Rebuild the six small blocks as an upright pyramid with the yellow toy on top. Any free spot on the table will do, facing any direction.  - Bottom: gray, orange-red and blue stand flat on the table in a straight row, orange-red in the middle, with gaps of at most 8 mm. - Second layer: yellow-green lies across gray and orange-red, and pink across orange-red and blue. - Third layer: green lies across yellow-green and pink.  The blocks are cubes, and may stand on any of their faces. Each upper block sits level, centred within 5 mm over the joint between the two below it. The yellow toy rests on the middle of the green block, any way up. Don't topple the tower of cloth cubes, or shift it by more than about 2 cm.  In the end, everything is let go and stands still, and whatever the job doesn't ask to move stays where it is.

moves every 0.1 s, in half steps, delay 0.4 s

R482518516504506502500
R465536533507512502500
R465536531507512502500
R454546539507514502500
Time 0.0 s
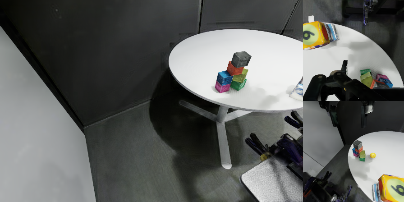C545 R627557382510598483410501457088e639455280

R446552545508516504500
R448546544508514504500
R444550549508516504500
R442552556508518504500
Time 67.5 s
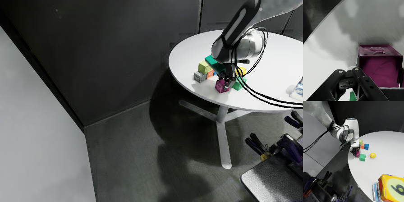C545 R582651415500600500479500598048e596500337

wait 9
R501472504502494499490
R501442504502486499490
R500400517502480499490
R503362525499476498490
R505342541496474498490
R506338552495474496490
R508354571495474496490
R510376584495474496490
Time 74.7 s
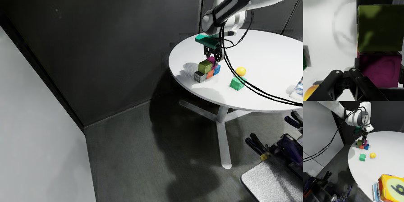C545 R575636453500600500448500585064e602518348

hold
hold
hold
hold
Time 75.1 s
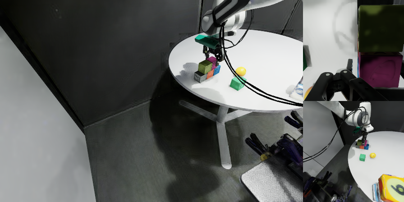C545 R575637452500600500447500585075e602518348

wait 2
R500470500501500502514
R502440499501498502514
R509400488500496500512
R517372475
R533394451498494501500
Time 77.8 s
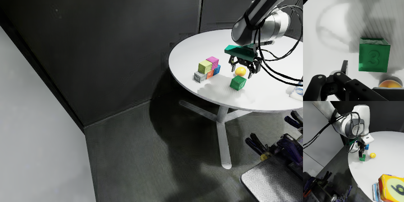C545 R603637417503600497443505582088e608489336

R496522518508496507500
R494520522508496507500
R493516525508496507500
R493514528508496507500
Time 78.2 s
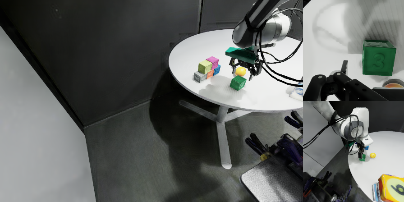C545 R604639415503600497442505582088e608489336

R491514529508496507500
R491514529508496507500
R491514529509498506500
R493512525506498505500
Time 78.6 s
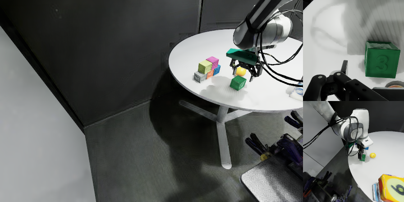C545 R604640414503600496442505581088e608489337

R497510520
R496506515
R497502512
R496500508
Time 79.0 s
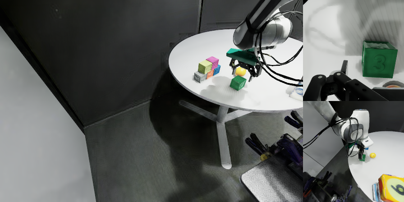C545 R604641416501600499441501581088e609490337

R497500502
hold
hold
hold
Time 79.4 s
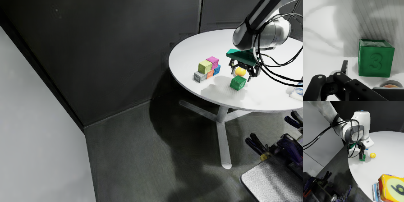C545 R603641418500600500441500580088e609491338

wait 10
R502514499499502498500
R502526499499504498500
R503536500499506498500
R501538504500506500500
R498534511502506499500
R496524515504506499500
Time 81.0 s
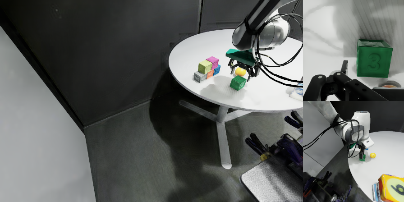C545 R603642417500600500441500581088e609492339

R494522519504504499500
R494520519506504501500
R493522518506504501500
R495524516506504501500
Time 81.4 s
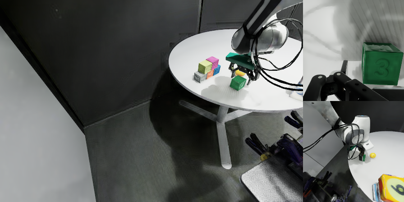C545 R604647416500600498442502582088e608495340

R495520516506504501500
R496514518506504501500
R496510518506502501500
R496506518506502501500
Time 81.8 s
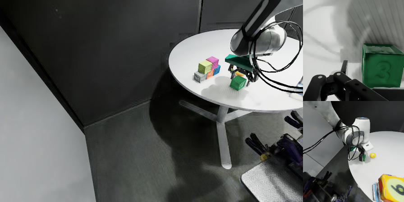C545 R604649416500600497443502582088e608496341

R495504516506502501460
R495504516506502501460
R495504514506502501460
R499504508503502500460
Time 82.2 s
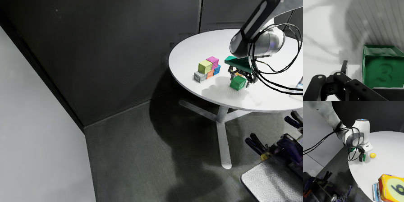C545 R604651416500600497443502582088e608498342

R501504504500502500460
R501502502500500500460
R501502502500500500460
R501502502500500500460
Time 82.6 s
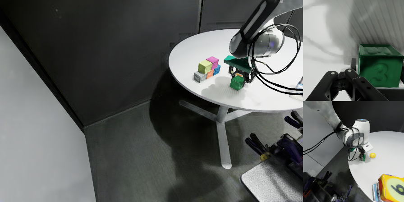C545 R603651418500600500443500582055e608498342

R501502502500500500460
hold
hold
hold
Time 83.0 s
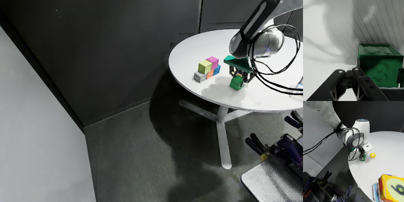C545 R603651418500600500444500583049e608498342

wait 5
R501472502
R500442503
R492404509499502498490
R484372509
R469356515
R455354520493502498490
R447378526493502498490
R445404530495502496490
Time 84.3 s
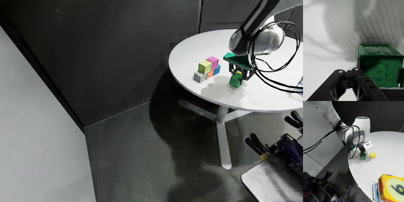C545 R602644422499600502445498583049e608495340

R453432530494500495490
R452452533494500495490
R450460540494500495490
R452468546494500492490
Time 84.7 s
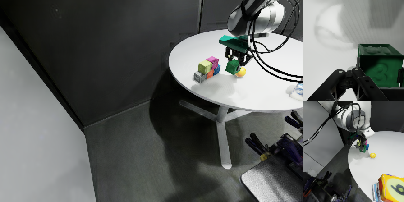C545 R593626429498600503446496584049e607488335

R448474551494500492490
R444476556494500492490
R446478555496500491490
R447486556496500491490
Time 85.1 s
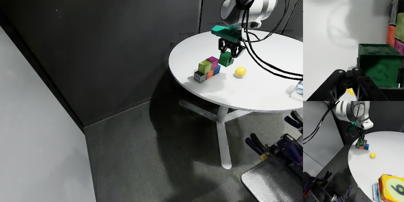C545 R584619435496600502447496585049e605490335

R451496551496500491490
R457502547497500492490
R471504534497500492490
R484514519497500492490
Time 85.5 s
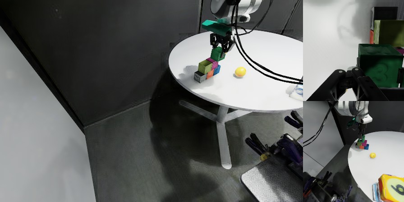C545 R575615443497600502448497585049e603495338

R496520508495500494490
R503522500495498494490
R506520498495498494490
R505514496495498494490
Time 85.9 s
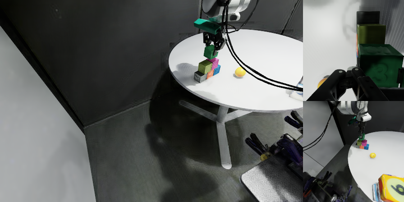C545 R569616449497600502448497586049e601502341

R503512498496498495490
R503508498496498495490
R503508498
R503506498
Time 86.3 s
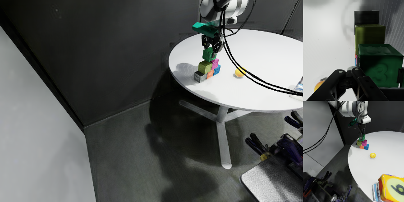C545 R569621449498600501448498586049e600506343

R502504499
hold
R502496499
R500494497
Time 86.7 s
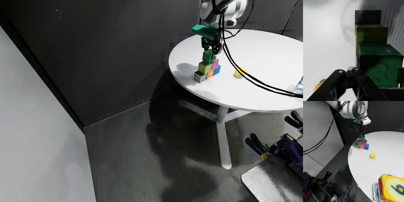C545 R569623449499600501448499585049e600508343

R500494497
R502496496
R502496496
R504496495
R503498498
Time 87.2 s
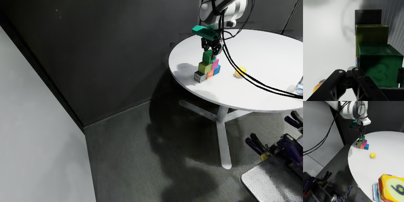C545 R569624450499600501448498585049e600508344

hold
hold
hold
hold
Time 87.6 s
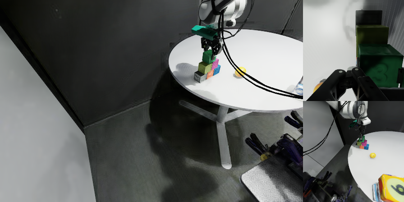C545 R569623449499600500447500585049e600509344

hold
hold
R499500498500500500527
R500500500500500500526
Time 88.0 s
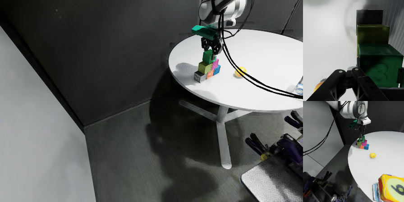C545 R569623449500600500447500585049e600509344

R500500500500502500526
R500500500500502500519
R500500500500500500510
hold
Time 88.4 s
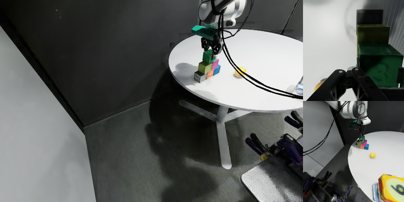C545 R569623449500600500447500585055e599509344

hold
hold
hold
hold
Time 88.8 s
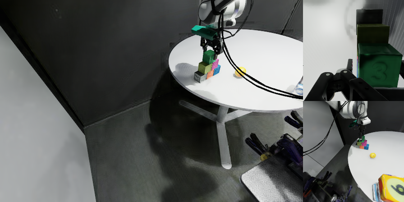C545 R569623449500600500448500585075e599509343

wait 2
R502470499500500500514
R502440499500500500514
R512402496500500500511
R524370489
R553390481
R577426470
R584466463
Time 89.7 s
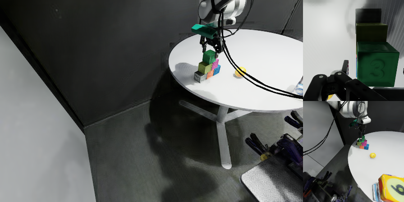C545 R569619450501600500448500585088e600506343

R587510456
R583536458
R575548464501496504500
R572554466502496506500
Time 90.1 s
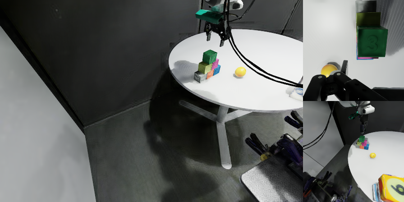C545 R577605451502600501449500586088e602500341

R569556469502496506500
R563554471503496508500
R560556473503496508500
R557558476504496509500
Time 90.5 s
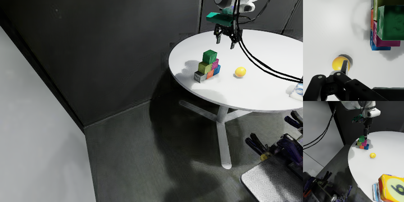C545 R590612448503600498449503586088e606497341

R553560478504498509500
R553564481504498509500
R550562483506498508500
R544556485506498508500
